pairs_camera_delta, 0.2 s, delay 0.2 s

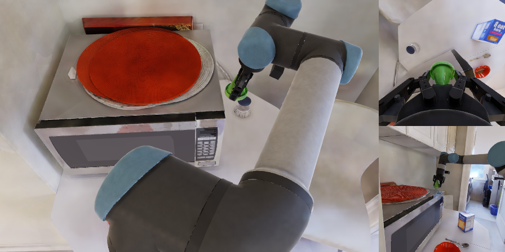R 144 -113 827, -22 54 82, -38 72 -58, 64. Camera 912, -1 -62 -78

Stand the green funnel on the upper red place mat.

position x=-4 y=-7 z=-9 rotation rx=+0.5 ry=+0.4 rz=+0.1 grip=-40
